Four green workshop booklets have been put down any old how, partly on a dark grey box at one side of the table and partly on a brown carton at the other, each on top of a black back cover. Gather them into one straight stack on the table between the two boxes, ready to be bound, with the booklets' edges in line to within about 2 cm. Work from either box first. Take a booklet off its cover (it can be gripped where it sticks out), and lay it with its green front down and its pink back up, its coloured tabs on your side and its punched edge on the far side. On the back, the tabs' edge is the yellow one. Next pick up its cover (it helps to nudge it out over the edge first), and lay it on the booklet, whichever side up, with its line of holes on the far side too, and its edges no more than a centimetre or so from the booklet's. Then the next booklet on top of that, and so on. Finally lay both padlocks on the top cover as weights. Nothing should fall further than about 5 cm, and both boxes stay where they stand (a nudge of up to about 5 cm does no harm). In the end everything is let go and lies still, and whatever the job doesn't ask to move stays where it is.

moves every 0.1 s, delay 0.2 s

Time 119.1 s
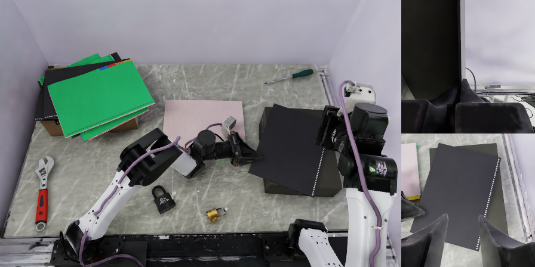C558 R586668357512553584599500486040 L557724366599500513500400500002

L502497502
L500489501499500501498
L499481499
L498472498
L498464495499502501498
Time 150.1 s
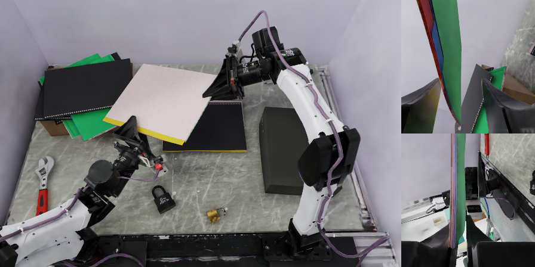C558 R507663380408538499538592495009 L464682369545488589534594495051

L503490505502501497460
L502488503502501496460
L501488502502501496460
R501498500 L501491501501502497486
R501498500 L501494501501502498491
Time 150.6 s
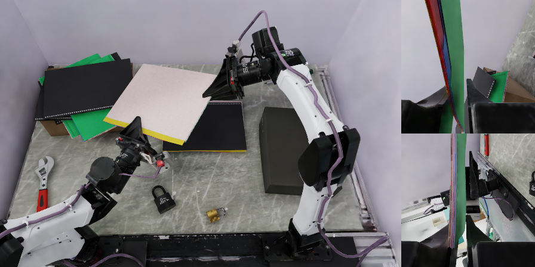C558 R507663380408538499538592495009 L465681371545487588535594496013

L501494501501501499492
L501495500501501499492
L501495500
L501496500
L501497500
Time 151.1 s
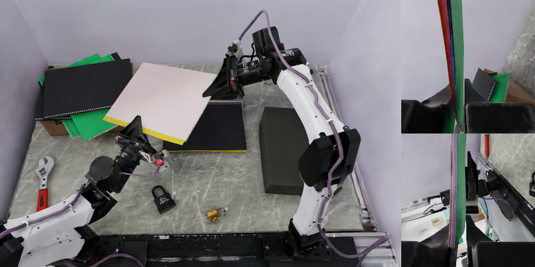C558 R507663380407538499538593496009 L465680371545486588537593496009

L500498500
L500498500
L500498500
hold
hold
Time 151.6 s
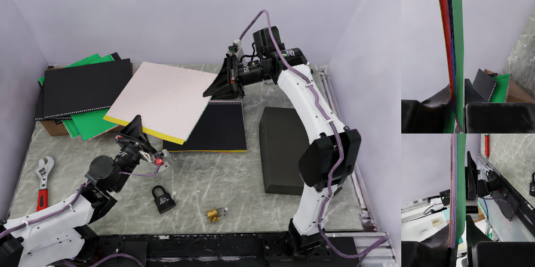C558 R507663380407538499538593496009 L465679372545485588537593496009

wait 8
R499501500499500499540
R499501500499500499540
R499502501500500499539
R499504502500500499507 L499497500
R499505502 L498496500
R499504502 L498496500
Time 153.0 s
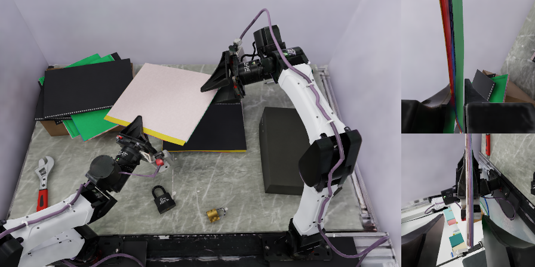C558 R507662379407538499538593496050 L466680371547487587536593495009

R499504502 L498496500
R499504502 L498496500
R500504502 L498496500
R501504503 L499496500
R508501503 L499496499
R514499503 L499497500
R526494503 L500498500
R535489502501502499500 L502499501499499500492
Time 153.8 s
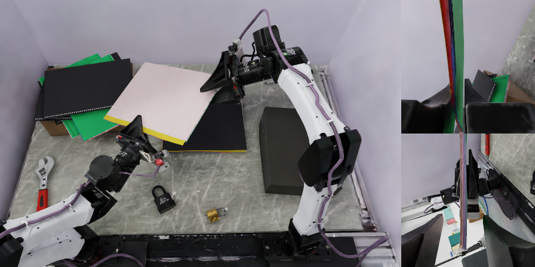C558 R507662379408538498538592496051 L466679372546486588537593496009

R542489500503504498500 L508501506495497501492
R543490494505506496500 L515503511490495502492
R539494489509508494500 L527511517484492505492
R537493485514510492500 L533522521479488509492
R528493484514509492500 L524529517480489510492
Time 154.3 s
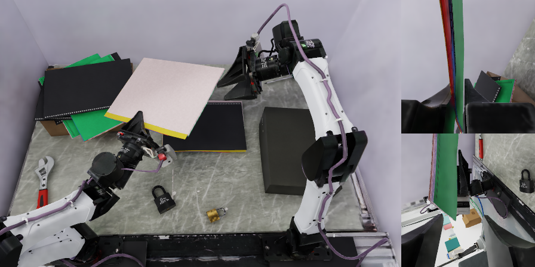C558 R518660382409541504540591498051 L467676373543484589539592497009

R525494487516510492500 L522535516481488512492
R524499495516511491500 L521536515483487513492
R525506499515512491500 L527533517484487514492
R526505501516513491500 L534534516486489516492
R526503501517513491500 L532534514488490517492
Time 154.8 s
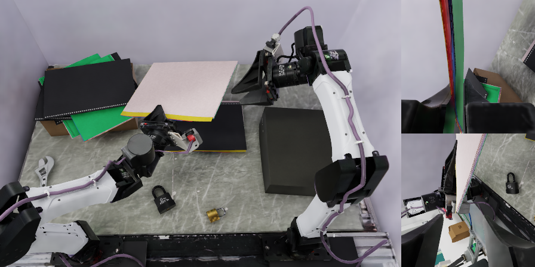C558 R528657375413546518548588507051 L481678381533503594534593485009

R525501500518513491500 L530534514490490518492
R520500502515511493500 L520530510492491516492
R519501503513510493500 L518533509493492517492
R517502505512509494500 L517537508493492518492
R519505505511510494500 L522541510494492520492
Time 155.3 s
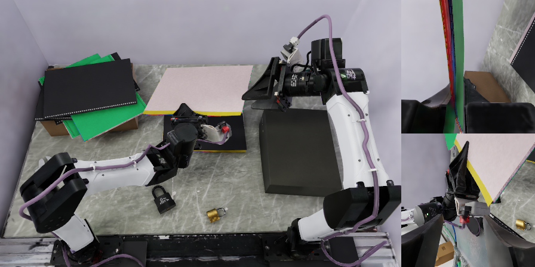C558 R535657372420548535556582514051 L496686387523516596523595479009

R516504504509509495500 L516536506494494518492
R513501504508507496500 L508542503494494518492
R510500505508506496500 L501545501494493518492
R510503506506506497500 L503549502495492517492
R509504506505505497500 L500543501495493516492
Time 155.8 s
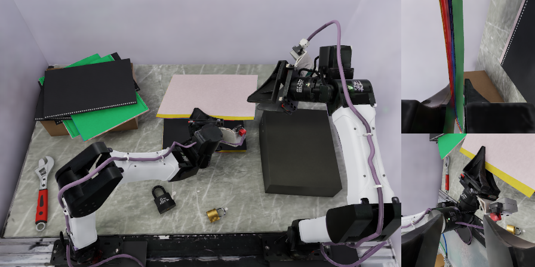C558 R538657371424548544560578518051 L505696391516522596513596476009

R509503505504505498500 L495542498495494514492
R508501506504504498500 L492536495496494511492
R507502505504504498500 L491532496497494509492
R507502505503504498500 L492533496497494508492
R507502505503504498500 L492527496497495507492
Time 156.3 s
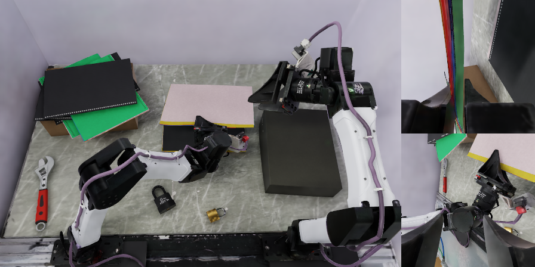C558 R539657371426548546561577518051 L506709392508527596505596473009

R506501504503503499500 L492522495498495506492
R504500503502502499500 L492518495499496505492
R501500502 L492518495499496505492
L492520495498496505492
L491521495498496506492
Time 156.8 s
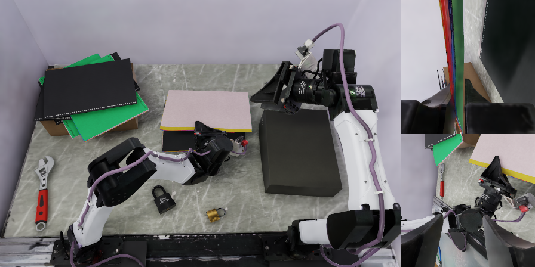C558 R541658372428548550563576518051 L506716392505528596503596471009

L490520495498496506492
L491519494498497506492
L491518494498497506492
L491516494498497507492
L490516494498497507492
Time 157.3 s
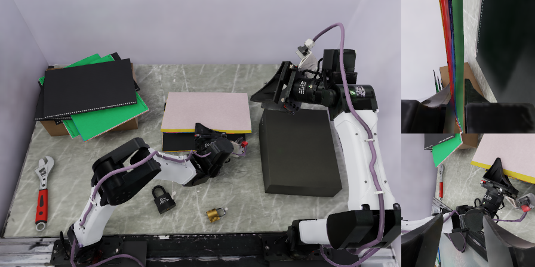C558 R541658373428548550563575518051 L506719392504528596504596472009

L490515494497497507492
L490514494498497507492
L490514494497498507492
L490514494497498508492
L490514494497498507492
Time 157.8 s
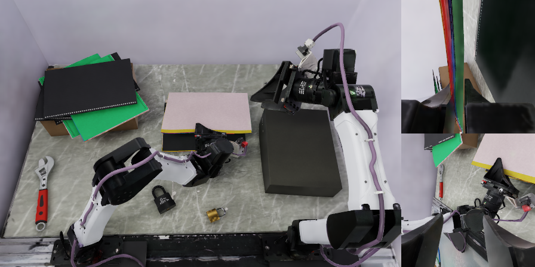C558 R541658373428548550563575518051 L506720392503528596505596472009

L491513494497498507492
L492512495497499506492
L494509496498499505492
L496505498499500503492
L498501500
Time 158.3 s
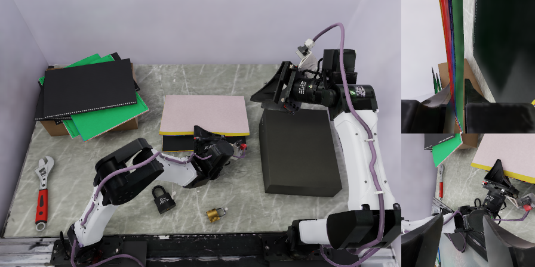C558 R541658373428548550563575518051 L504722391500529596501596471009

hold
L501498501
L502497501
L502497501
L501497501
L501497501
L501498501
L502498500
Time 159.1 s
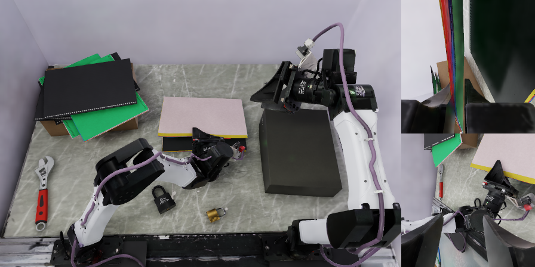C558 R541658373428548550563575518051 L503724390499530595499595470009

L502498500
L501498500
hold
hold
hold
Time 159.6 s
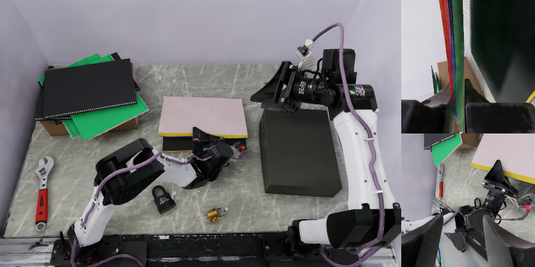C558 R541658373428548550563575518051 L504723391500530595499595470009

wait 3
L501501500
L501503501
L501506501
L502509501
L502511501499499500535
L502513501499499501535
L502512501498499501531
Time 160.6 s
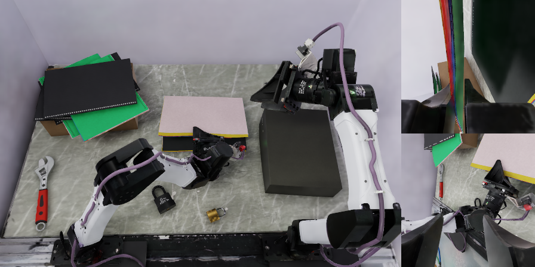C558 R541658373428548550563575518051 L504723391500529596500596471009

L502510501
L504511501494501500500
L505513501491501500500
L506516500485502501500
L507519498480503501500
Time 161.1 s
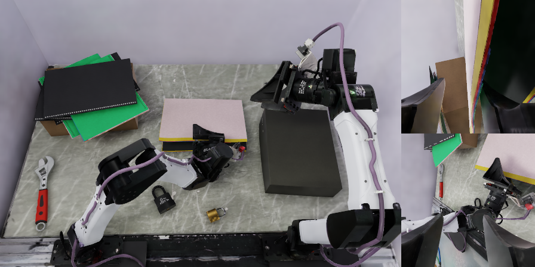C558 R541658373428548550563575518051 L504725391499530596500596470043

L505520496476503501500
L501519495474502501500
L498517495473501501500
L496515495472500501500
L494514492474500501500
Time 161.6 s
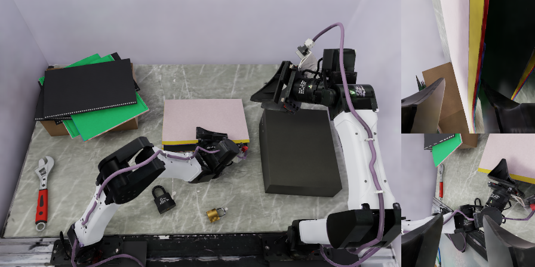C558 R541658373428548550563575518051 L507730390501546589499589454043

L492514489476499501500
R499501502502499500500 L490514481480499502500
R497501505505497499500 L491511476484499502500
R493503512510494497500 L492500473489499502500
R489505519515491495500 L494489470492499501500
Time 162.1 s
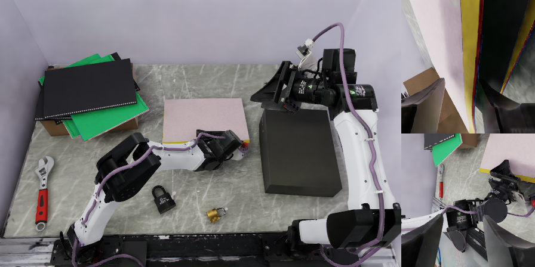C558 R541658373428548550563575518051 L506733388500564577499577436043

R483509526520487493500 L490474473493498500500
R479511529523485492500 L485463477494496499500
R479511529524485492500 L471461488492493498500
R481511528524486493500 L461465496490490498500
R484511524521488494500 L459473501489489499500
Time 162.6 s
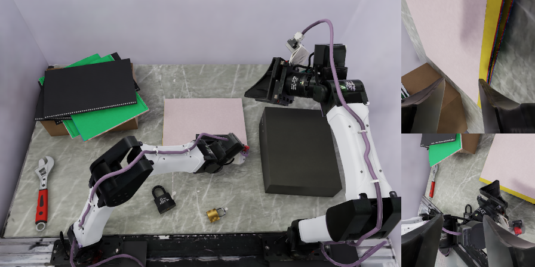C558 R537659379425544549564568536051 L506727381501568574501574432043

R484511521520489494500 L455477506487488498500
R483511520519489494500 L455480506487488496500
R482512519519489494500 L453480505486488495500
R485512515515491496500 L462483502488490495500
R486513515514492496500 L464482502488490494500
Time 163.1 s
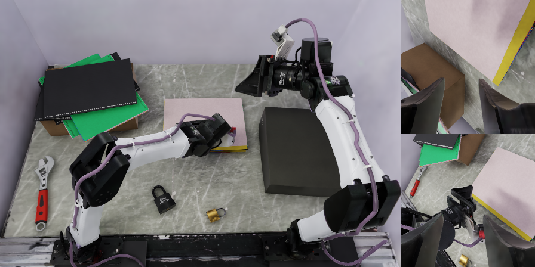C558 R532661387422539549562552558051 L492717385494572569513569429043

R485512515515491496500 L464483502488490493500
R482512517517490495500 L458483503487489493500
R484512514514492496500 L463485501488490494500
R484513513514492496500 L463484500489490493500
R484512513515492496500 L464485499488490492500
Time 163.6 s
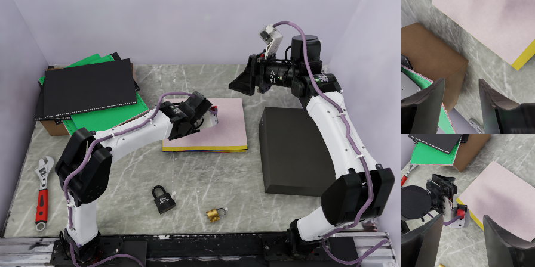C558 R527663393419535547558539571051 L479711391490577563528563427043

R482513515517491496500 L459485501488489491500
R484514513514492496500 L464486499489490492500
R483515513514492496500 L463487498490490491500
R483514513515492496500 L464487496489490491500
R480514513517491496500 L460486498489489490500
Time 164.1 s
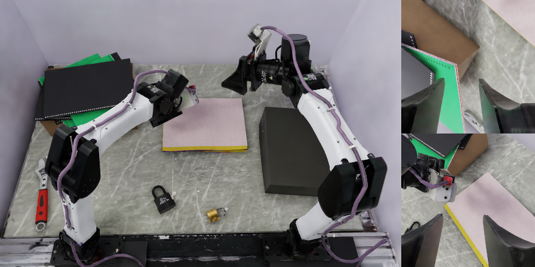C558 R523665397417531545553526580051 L466706396488581557542557429043

R483514510514493496500 L465487497490490491500
R483515511514493496500 L465490495490490490500
R483515511515493496500 L465494492489491490500
R481515513517492496500 L460493494489489489500
R483515510514493497500 L467494493491491490500
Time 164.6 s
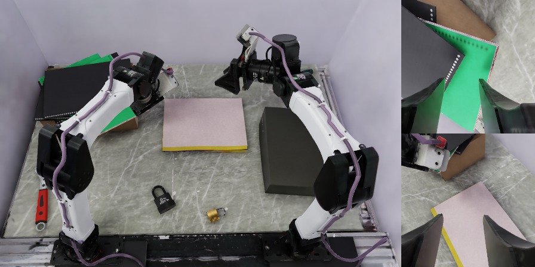C558 R518668402414528543547510588051 L451701401487585552557549434043

R483515510514493497500 L467496492491491490500
R482515510515493497500 L468500490490491489500
R480515511517492496500 L462498492490489487500
R482515508514493497500 L468498493491491489500
R482516507514493497500 L468502491491491489500
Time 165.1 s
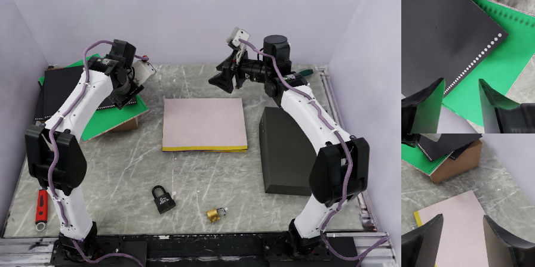C558 R513671407412524540540494591051 L436698403488587548569542441043

R483515508516493497500 L471509489489492488500
R481516509518493497500 L466511489489490486500
R483516506514494497500 L470510490490491488500
R482517506514494497500 L470509489491491487500
R482516506515494497500 L472510488491492486500
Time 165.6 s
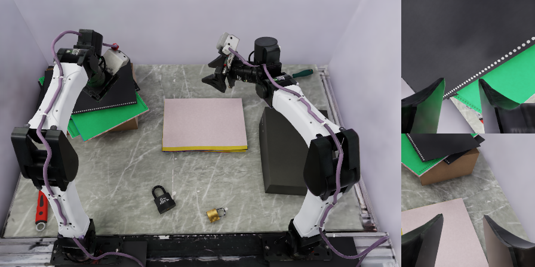C558 R507674411410521537532477592051 L420695405489588546580535452043

R480516507517493497500 L467510488492490484500
R482516505514494498500 L472510488492492486500
R482517505515494498500 L473512487493492486500
R482516505516494498500 L476512487494492485500
R481517505518494497500 L471512488495491484500
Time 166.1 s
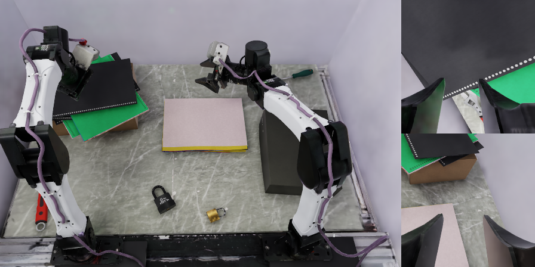C558 R502678414408518534525462589051 L404695405490589544589528464043

R483516503514495497500 L475511488495492485500
R483517502514495497500 L474513488495492485500
R483517503515495498500 L476515488496492484500
R481518504517494498500 L472516488497491483500
R483517502514495498500 L477514488497492484500
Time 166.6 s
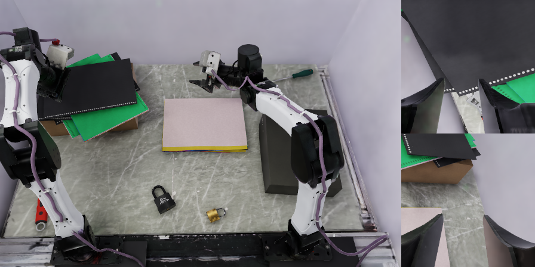C558 R497682417406515531519446582051 L389696403492589544595521475043

R481518502516494498500 L477514489498492484500
R480517502519494498500 L478514491500493484500
R480515502519494499500 L481514492500493484500
R477519502522494498496 L481515492500494485500
R474521502525493498500 L486513495501495487500
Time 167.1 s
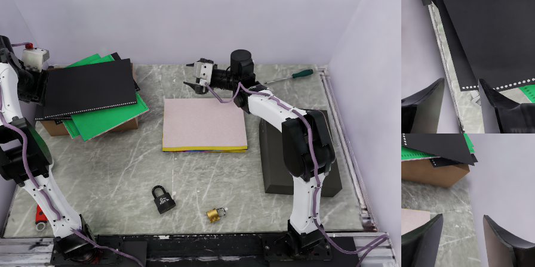C558 R492687419405512527512432573051 L375700400495589545598512487043

R473521502529492498500 L497509498501498488500
R471523502531492499500 L504506500501499489500
R472521502532492499500 L509505500500500490500
R472516501534493500500 L509505500500500491500
R474510500534493501500 L509505499499500491500
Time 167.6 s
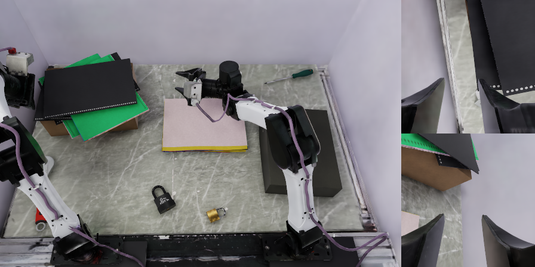C558 R485697420403510522504418556048 L368702398496589546599508493043

R476506498532494502500 L509505499499500491500
R480504497527495502500 L508505498499500492500
R484503497523496502500 L508505495498500493500
R486501496520497502500 L506503494498500495500
R488500496517498502500 L504502495498500497500
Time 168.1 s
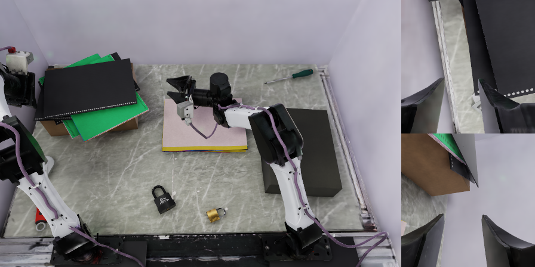C558 R476707421401506515498403525048 L369703400500588547600503494043

R489502496514498502500 L502501498
R489502496512498501500
R490503496511498501500
R490505496510499501500
R491504495509499501500
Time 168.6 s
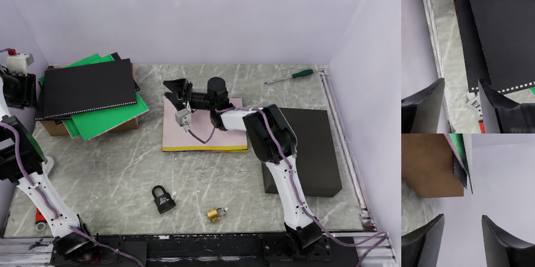C558 R474709421401503513499401510048 L371704398504589545600499494043

R492503496506499501500
R493500496504500501500
R494498497503500501500
R495497497503500501500
R495498497
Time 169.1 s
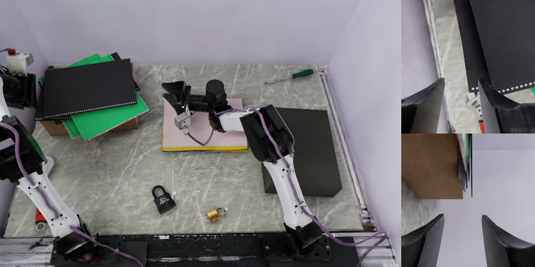C558 R473711421401502511498400503048 L371703398504589545600499494043

R495499497
R497500499
hold
R501502502
R501502502
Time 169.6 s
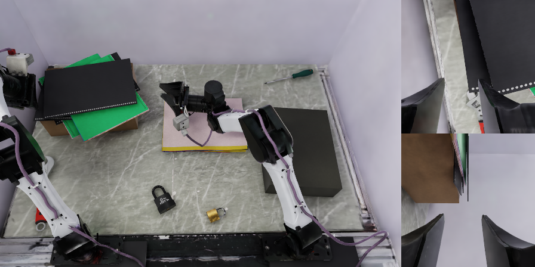C558 R471710419400501510499400500048 L371703398504589545600499494043

R501501502
R501500502
R501500502
R501500502
R501500502
R501501501
R501501501
R501501501
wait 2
L500503500
L500505500
L500511500
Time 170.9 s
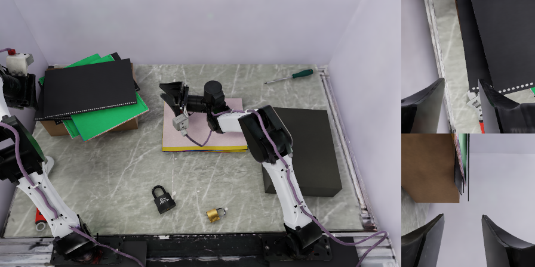C558 R471710419401501510499400500048 L370703398503589545600499494043

L501517499
L503521497
L503519496
L507512496
L511506497
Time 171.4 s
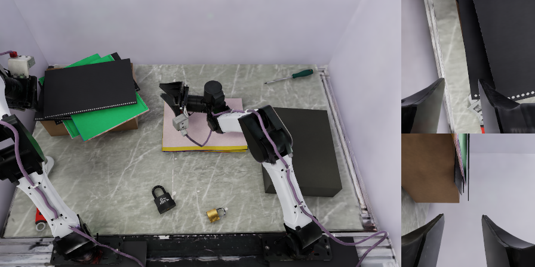C558 R471710419401501510499400500048 L370707399503589545600499494043

L520504496
L526503495
L535504494
L542504492498501498500
L542505490497500497500
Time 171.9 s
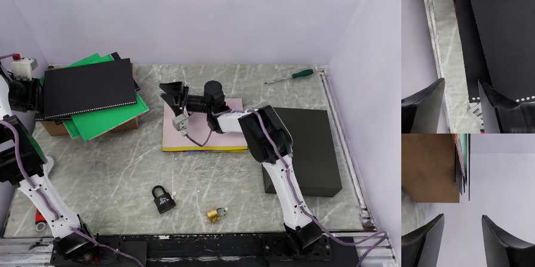C558 R471710419401501510499400500048 L372709399501588547600502494043

L540506488497499497500
L533504488497499496500
L527502488497498497500
L518493489497499497500
L512484489497499497500
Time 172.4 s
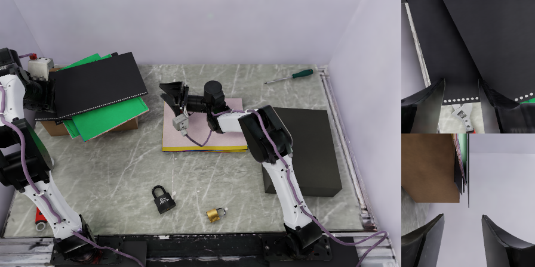C558 R471710419401501510499400500048 L383708400501588548600503492043

L512468487500500498500
L514453486503501499500
L524443482510503500500
L534435476515505501500
L544431470521508502500
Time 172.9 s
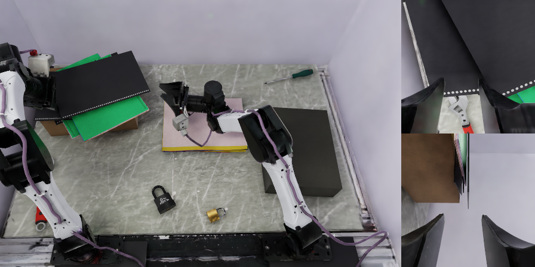C558 R471710419401501510499400500048 L385703399501588548600502493043

L550436467524510502500
L547450470523510501500
L542461475522510501500
L531474484518508500500
L524483489514507500500
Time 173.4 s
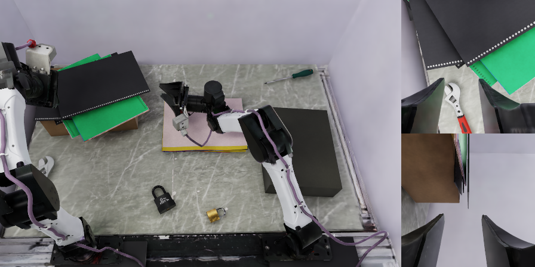C558 R471710419401501510499400500048 L399679388502574568598511486043

L516491496509505499500
L511497499505504498500
L509500500503503498500
L508502500502502498500
L508502499502502498500
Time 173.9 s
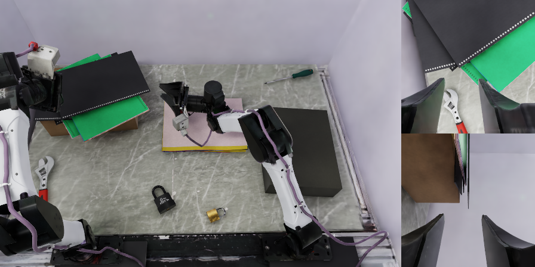C558 R471710419401501510499400500048 L404673384504564577597515483043

L507502499501502498500
L507501498
L505497499
L503497499
L501499499
